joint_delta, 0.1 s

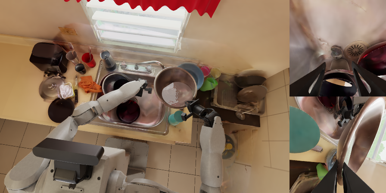R joints 23 -52 -26 115 21 35 60, 467 -425 369, 52 50 -70, 55 43 72, 9. L joints 43 4 -64 -59 -58 49 88, 588 -81 91, 3 20 -98, -100 2 -3, 67. Camera 198 -197 1304, 28 4 -96, 14 -99 0

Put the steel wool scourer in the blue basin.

R500500500500500500500491 L509481495541498492499501
